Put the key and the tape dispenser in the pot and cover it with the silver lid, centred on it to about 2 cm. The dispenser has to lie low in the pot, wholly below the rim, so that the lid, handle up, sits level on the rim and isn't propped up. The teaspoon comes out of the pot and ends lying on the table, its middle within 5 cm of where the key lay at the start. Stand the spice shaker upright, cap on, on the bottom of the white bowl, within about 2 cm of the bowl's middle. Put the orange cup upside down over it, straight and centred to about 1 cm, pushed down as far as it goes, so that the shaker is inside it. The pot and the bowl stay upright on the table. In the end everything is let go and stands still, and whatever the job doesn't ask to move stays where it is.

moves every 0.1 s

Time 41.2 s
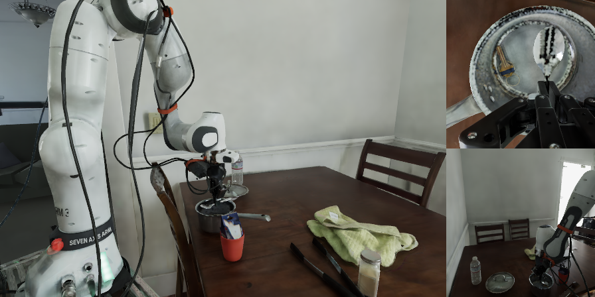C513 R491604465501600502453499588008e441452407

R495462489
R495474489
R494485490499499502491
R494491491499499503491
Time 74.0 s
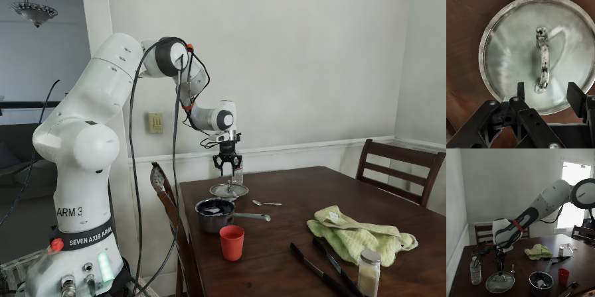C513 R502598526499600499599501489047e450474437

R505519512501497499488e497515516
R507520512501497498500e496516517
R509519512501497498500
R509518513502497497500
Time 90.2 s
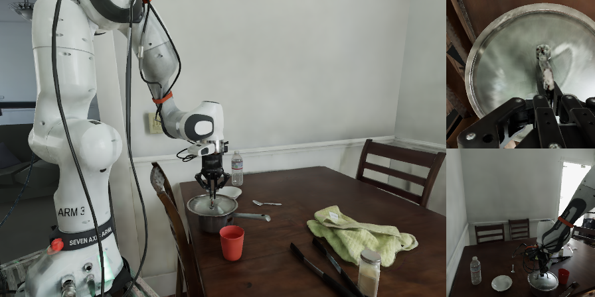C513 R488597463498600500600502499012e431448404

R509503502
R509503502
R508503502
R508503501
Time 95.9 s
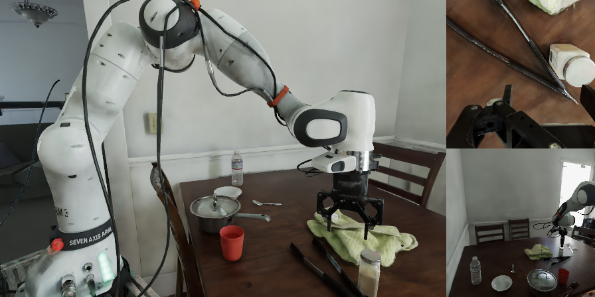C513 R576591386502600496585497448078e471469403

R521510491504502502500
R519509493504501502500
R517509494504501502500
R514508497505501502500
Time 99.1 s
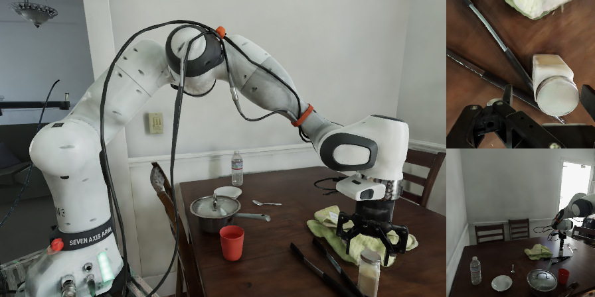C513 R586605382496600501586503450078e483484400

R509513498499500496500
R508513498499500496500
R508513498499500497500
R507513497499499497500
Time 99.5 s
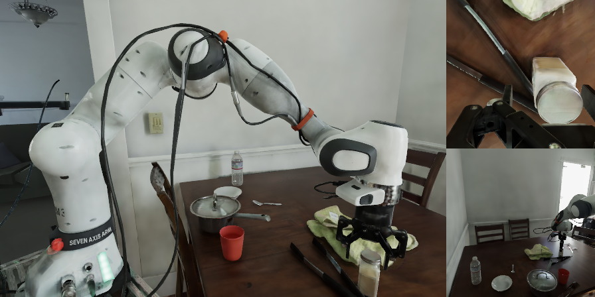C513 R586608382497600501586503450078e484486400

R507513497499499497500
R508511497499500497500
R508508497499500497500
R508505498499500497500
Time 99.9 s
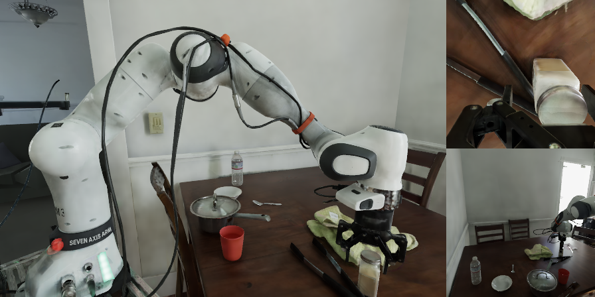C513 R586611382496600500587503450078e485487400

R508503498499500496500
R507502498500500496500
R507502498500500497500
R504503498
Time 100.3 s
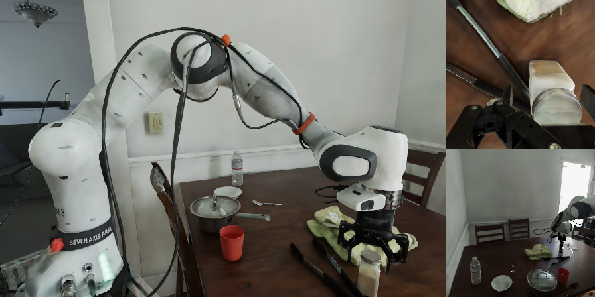C513 R588611382498600501587502450078e485488400

R502502498
R501501499
hold
hold
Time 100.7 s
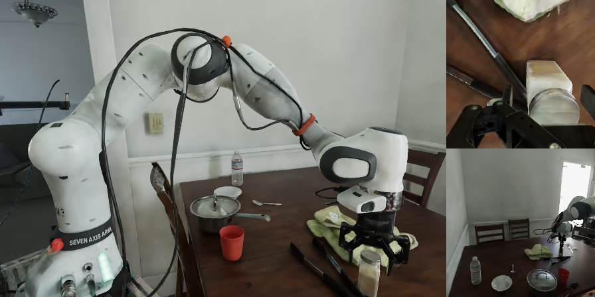C513 R588611381499600500587501450078e486488400

hold
R500500500500500500460
R500500500500500500460
R500500500500500500460
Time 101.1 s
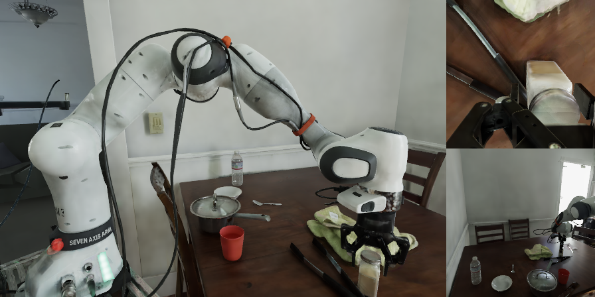C513 R588611381499600500587501450059e486488400

R500500500500500500460
R500500500500500500460
R499500500500500500460
R499500500500500500460
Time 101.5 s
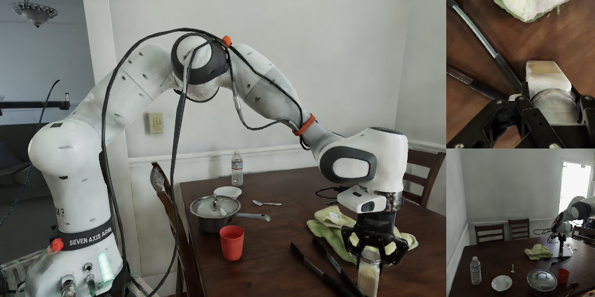C513 R588611381499600500587501450043e485488400

R499500500500500500460
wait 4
R495479507500499500490
R491459514500498500490
R482446530500495500490
R470439542499492501490
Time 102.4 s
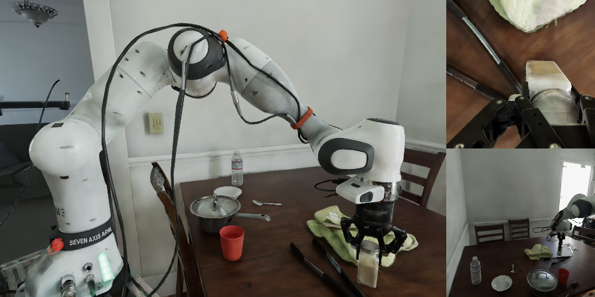C513 R589605386502600502588499452043e483484401

R461445545498491502490
R456454542498492503490
R456463535498494504490
R464474518497497504490
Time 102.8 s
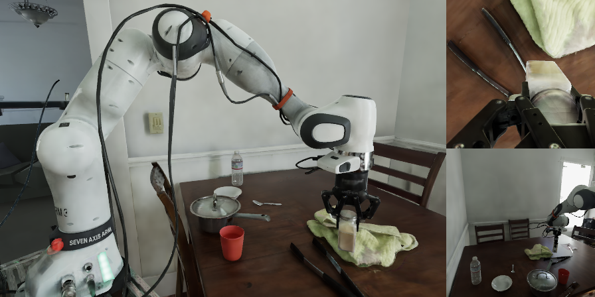C513 R582593402502600503592499461043e474473405

R466479517497497503490
R466481519496497503490
R465480526496496503490
R471482521497497502490
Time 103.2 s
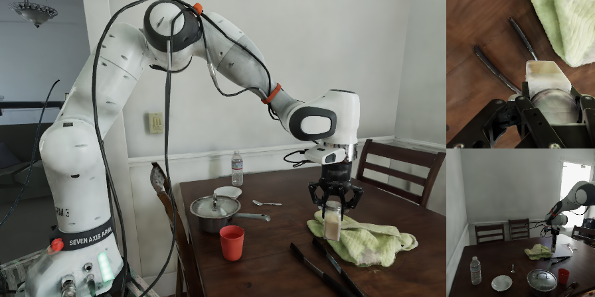C513 R576590409501600503594500465043e469469407

R471484524497497501490
R470487525497497501490
R468488529496496501490
R475489521497498500490
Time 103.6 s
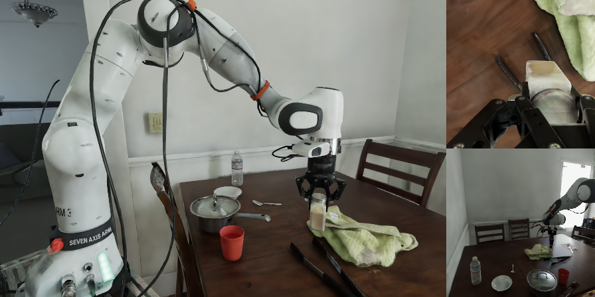C513 R568588420499600503596502471043e464466409

R475490524497497499490
R474491526497497499490
R471491530497496499490
R476491523497497499490
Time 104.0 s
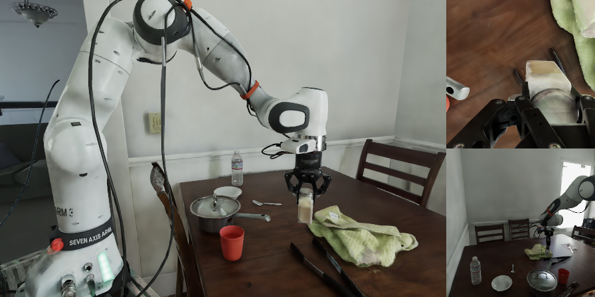C513 R562588430499600502597502476043e460463411

R476491525497497499490
R475491526497497499490
R473492530497496499490
R478492522497498499490
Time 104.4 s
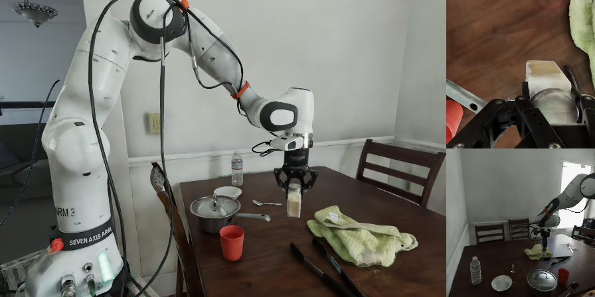C513 R556588440499600502598502481043e457462412

R478492524498497499490
R477491525498497499490
R474491529497496499490
R479491521497497498490
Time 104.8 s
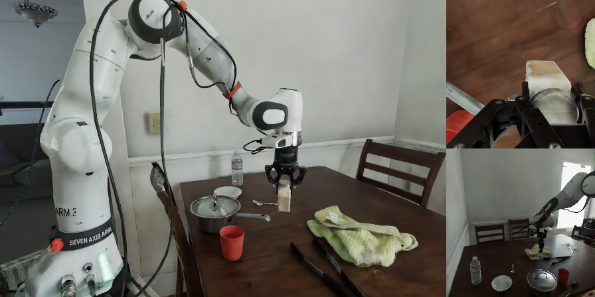C513 R550588449498600502599502486043e454461414

R478491524497497498490
R477492526498497498490
R475492530498496498490
R480492521497497498490
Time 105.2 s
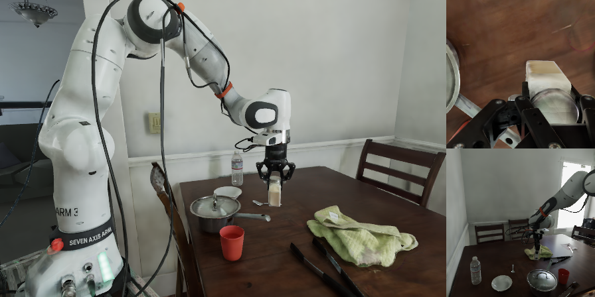C513 R544588459498600502600502491043e452460416

R479492523497497499490
R479492525497497499490
R476492530497496498490
R482492522497498498490
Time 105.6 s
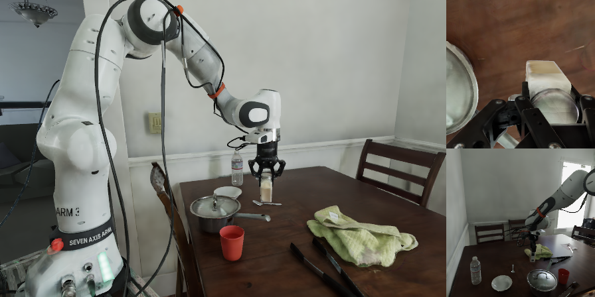C513 R537588469498600502600502496043e450460418

R481492524497497498490
R481492526498497498490
R480491530498496498490
R485491523498497498490
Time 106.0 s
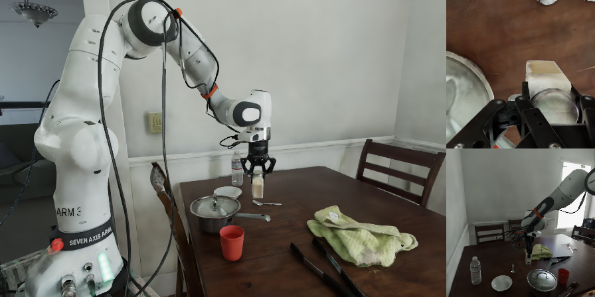C513 R530588478498600502600502501043e448460420

R485491526497497498490
R485491528497497498490
R482492533497496498490
R487493525497497498490
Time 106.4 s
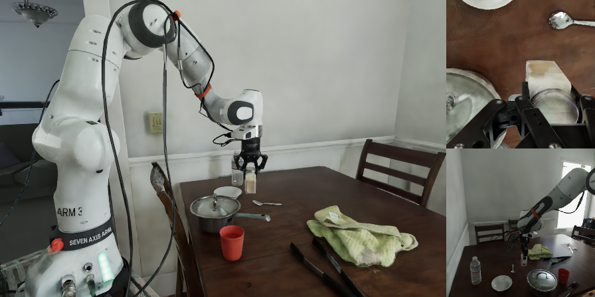C513 R524587488498600503600502506043e446460422

R487496526496497498490
R487498528496497498490
R484499534496496498490
R489500526496498498490
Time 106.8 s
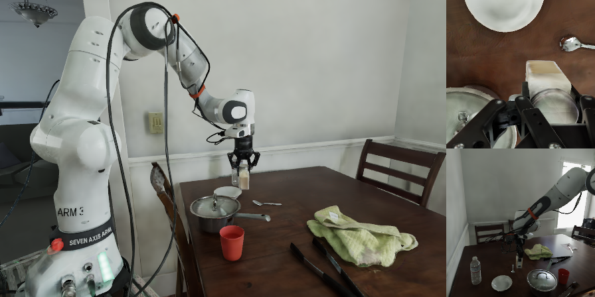C513 R518587498499600504599501511043e444461425

R488502528496497498490
R488505529495497498490
R486507533495496498490
R490505526495497499490
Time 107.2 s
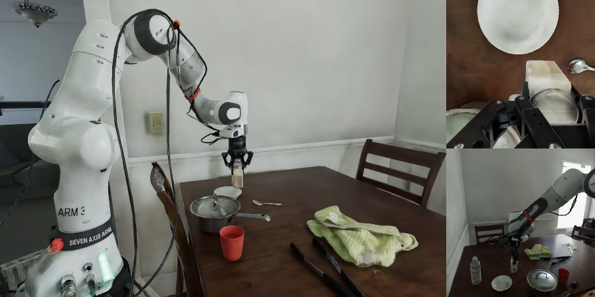C513 R512589507499600504599501516043e443463428

R489508527496497499490
R489511528495497499490
R488512530495497498490
R491510525495497498490
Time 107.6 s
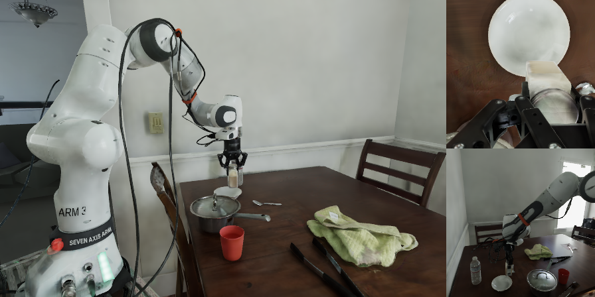C513 R507592516498600504598501521043e443467433

R492510522495498498490
R495509518496498498490
R497507516496499498490
R498506514496499498490
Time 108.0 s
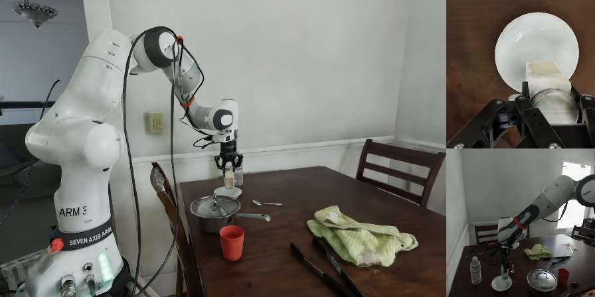C513 R503596522498600503597501524043e443470437

R499504512496499498490
R500503510496500498490
R500502508496500498490
R500501507496500498490
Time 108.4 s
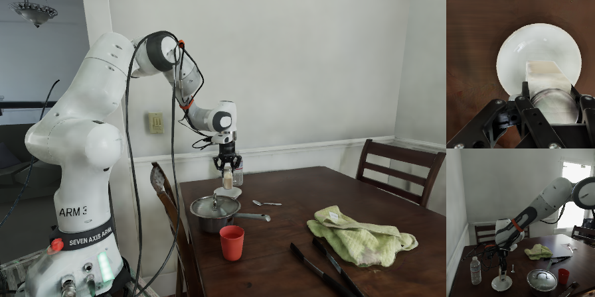C513 R502598525498600503597501526043e444472439

R500501507496500498490
R500501507496500498490
R501500505496500498490
R502499502496501498490
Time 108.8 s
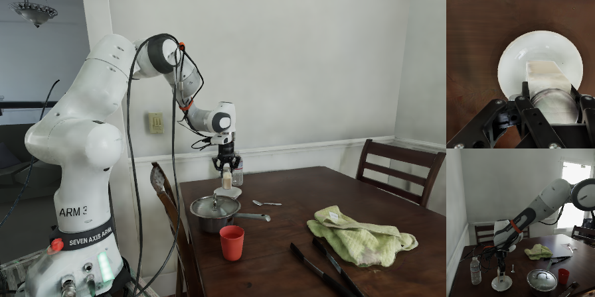C513 R500599528498600504596501527043e444474440

R503498500495501498490
R504497499495501497490
R504497499495501498490
R503497499496501498490
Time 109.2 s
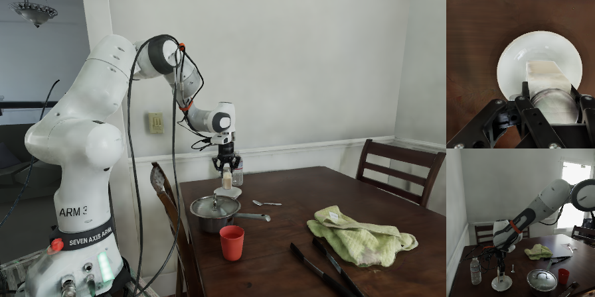C513 R501599528499600502596501527043e444474440

R503497499496501498490
R502498499497501499490
R502499499
R502500499
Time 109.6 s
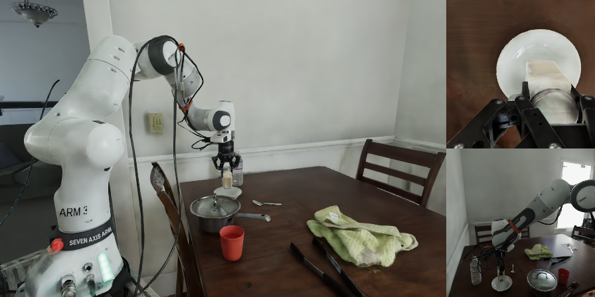C513 R501598528500600500597501526043e444475441

R501501499
hold
hold
hold
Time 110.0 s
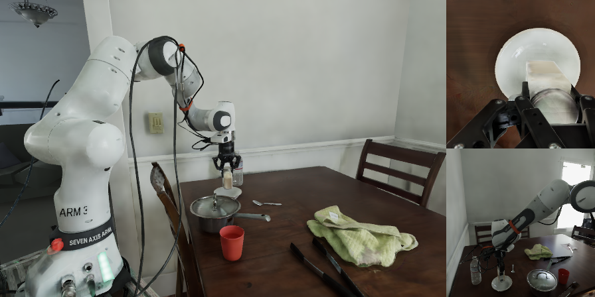C513 R501599528500600499597501526043e444475441

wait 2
R500508497
R501516496
R501521495501500499490
R501518496
R501517499
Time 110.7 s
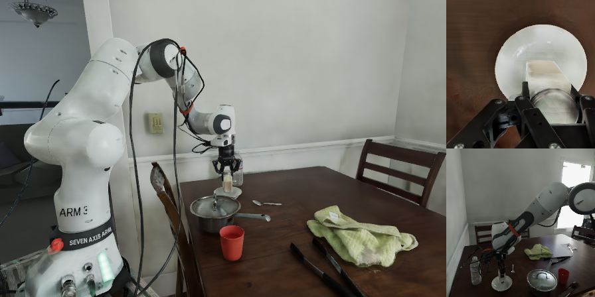C513 R501603526499600498597501526043e444477443

R501515500503500499490
R501513500503500499490
R501512501503500499490
R501512501503500499490
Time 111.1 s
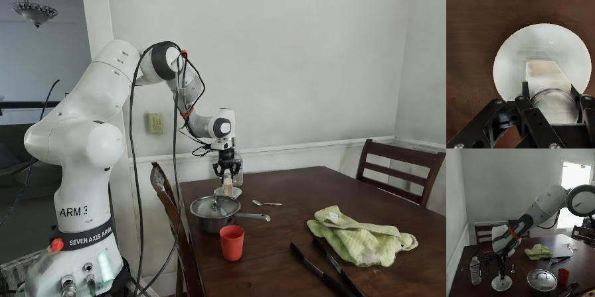C513 R501607526500600497597501526043e445478444

R501512501503500499490
R500512502503500499490
R500509502503500500490
R500506502503500500490
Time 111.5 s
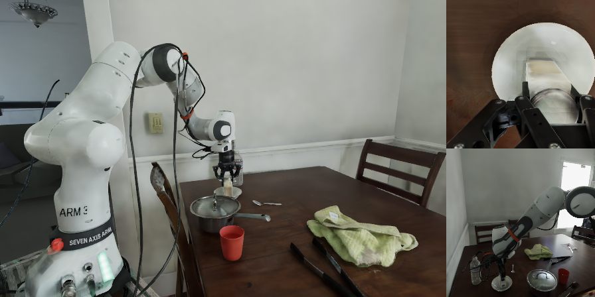C513 R501609525500600497597501526043e445479444

R500504503504500500490
R501502504504500499490
R501502504504500500490
R499502501
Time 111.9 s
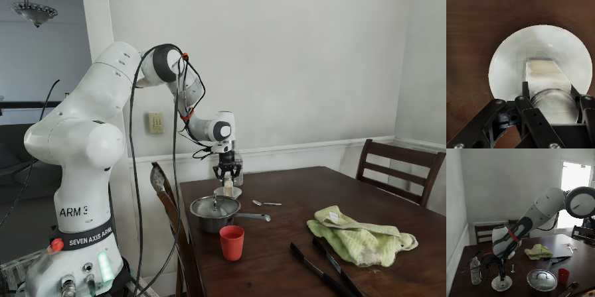C513 R502610526501600499597499526043e445480445

R498502500
R497501500
R497500500
R498499500
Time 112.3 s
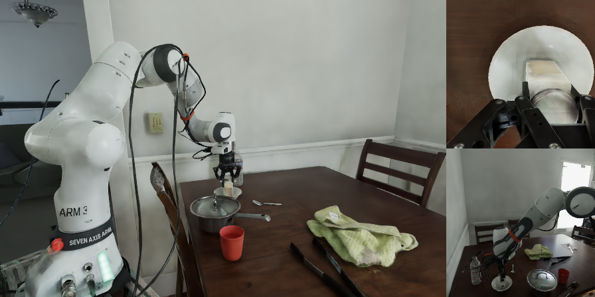C513 R502610526500600500597500525043e446480444

R498498500
R498498499
R498498499
R498498499
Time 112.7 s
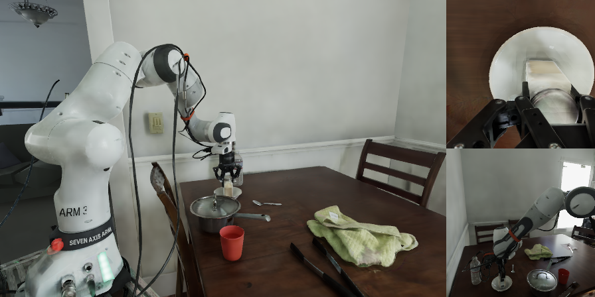C513 R502610526500600501597500526043e446480444

R499498499
R500498499
R500498499
hold
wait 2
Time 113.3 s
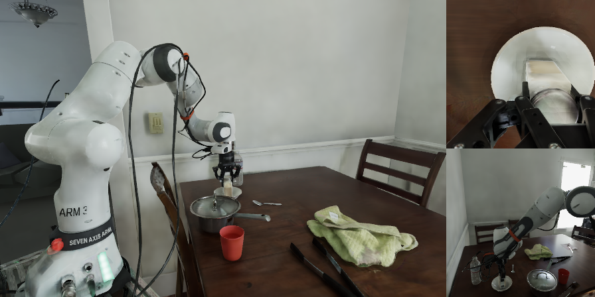C513 R501610526500600501597500526043e446479444

hold
hold
hold
R501501499499500499540
R501501499499500499540
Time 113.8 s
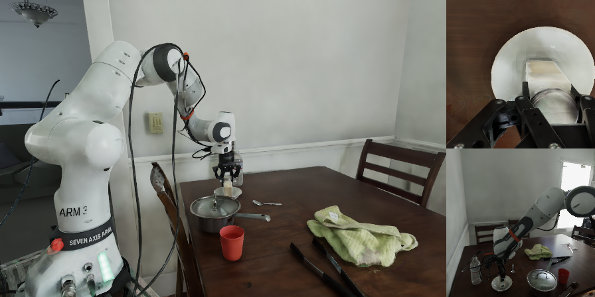C513 R501610526500600501597500526046e446479444

R501501499499500499540
R501500500499500499538
R501501499499500499528
R501502499499500499519
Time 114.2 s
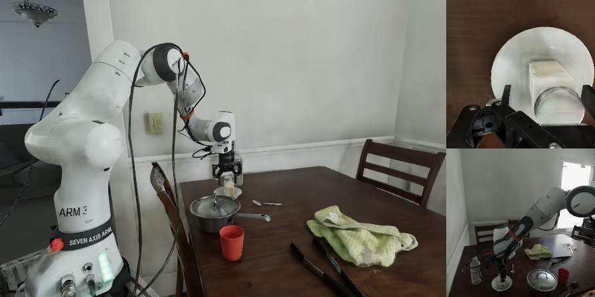C513 R501610526500600501597500526084e445479444

R500502499499500500509
R500502499
R500502499
R500502499
R500502499
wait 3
R501479500
R501456500
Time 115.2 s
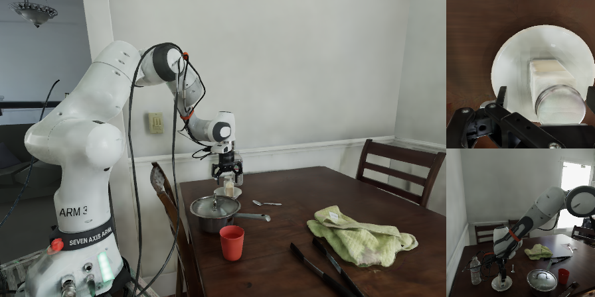C513 R501609526500600500597500526088e445478443

R501441488503500500500
R501432475506500501500
R499445459508500502500
R496461447509499504500
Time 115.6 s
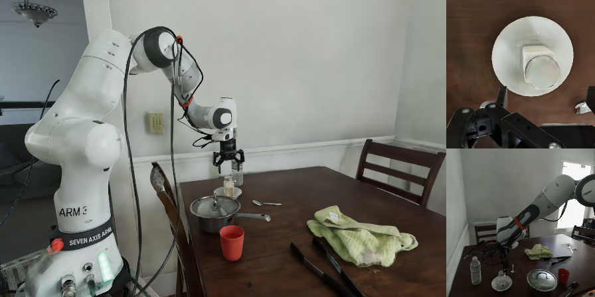C513 R504593521500600504597499525088e443469435

R494475443510499504500
R493486460509499503500
R492490463510499503500
R491491465512499503500
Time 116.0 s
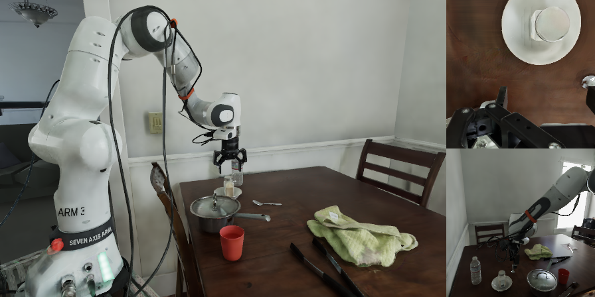C513 R504589507496600509597501526088e441460425

R493491460513499502500
R496491469511500501500
R497490466511500501500
R497490464512500501500
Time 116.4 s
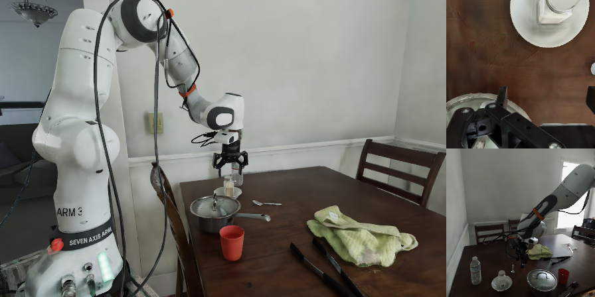C513 R504589496493598517596502526088e440456418

R498491459513500501500
R499492468510500500500
R499491465510500499500
R499491464510500499500
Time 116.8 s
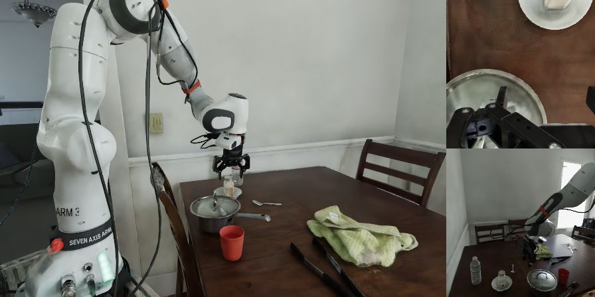C513 R504588485490596525596503527088e439453411

R500492459511500499500
R501493468509501499500
R502493465509501499500
R502493463510501499500
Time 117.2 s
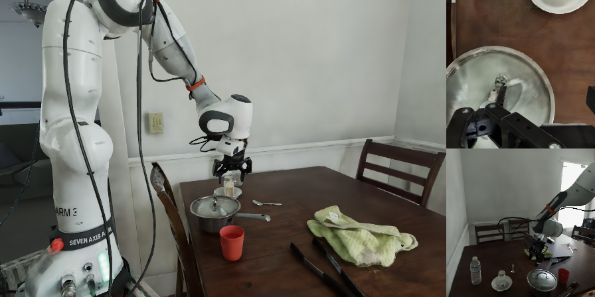C513 R504588474488594532596503527088e437450405

R501493457511500499500
R501493466508500499500
R500492464509500500500
R499491463510500501500
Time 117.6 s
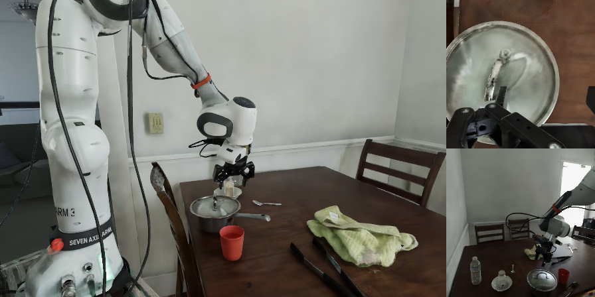C513 R505588463488592538596501527088e436449401

R500491457511500501500
R500491467509501501500
R501491466509501501500
R500491465510501501500
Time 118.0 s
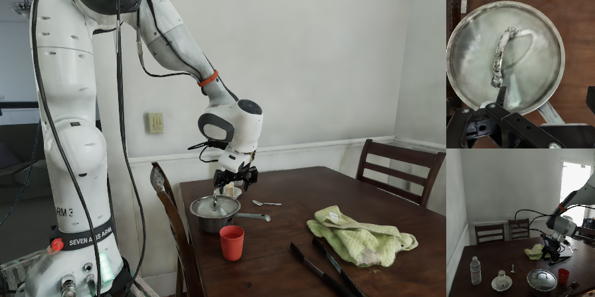C513 R506588452486588545596502527088e435448396

R500492459511500501500
R501493468510501500500
R502493466510501500500
R501494465510501500500
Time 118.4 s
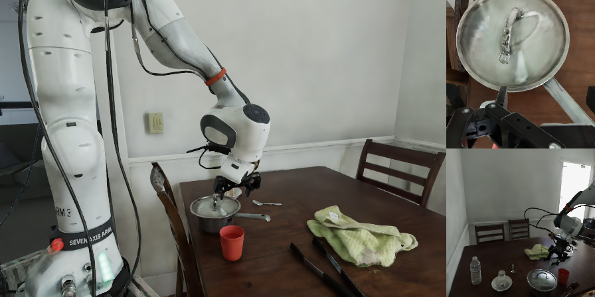C513 R506588440483584551596502528088e436447392

R501495460511501501500
R502495470509501500500
R503499468510501500500
R504503466510501500500
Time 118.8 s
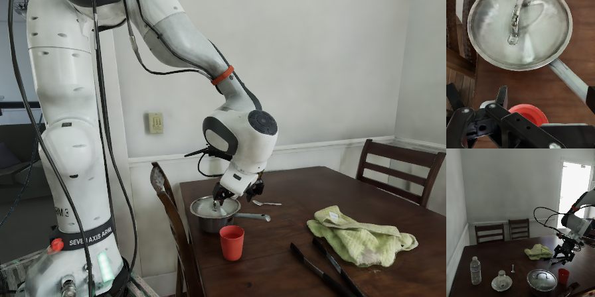C513 R506587429482579558596502528088e437447389

R504508461511501501500
R506508469508501501500
R508514470509501501500
R511519470509501501500
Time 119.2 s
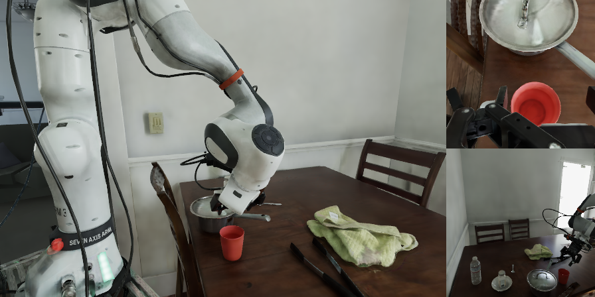C513 R505589420480575564596502528088e440448388

R512523469510501501500
R512521473508501500500
R512522476507501500500
R512520481506501500500
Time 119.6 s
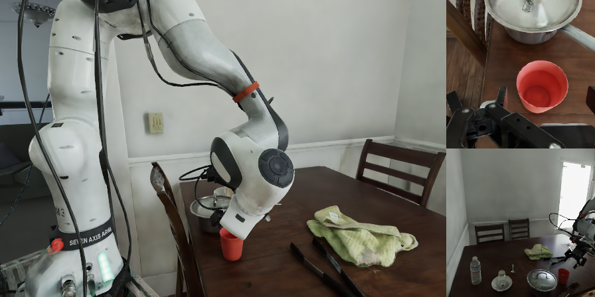C513 R505595411479569569596501528088e451452388

R512518485506501500500
R512516486505501500500
R512514488505502499500
R511512489504502499500
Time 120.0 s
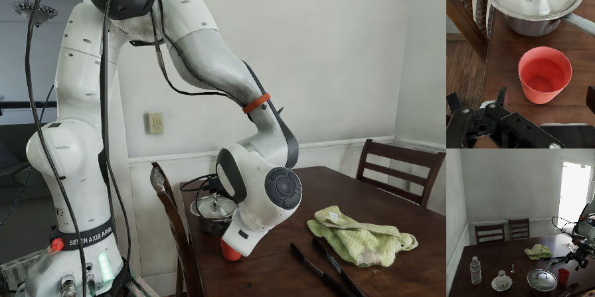C513 R506599407478566571596502528088e457456388

R511510491504502499500
R510509491504502499500
R510508491504502499500
R510508491504502499500
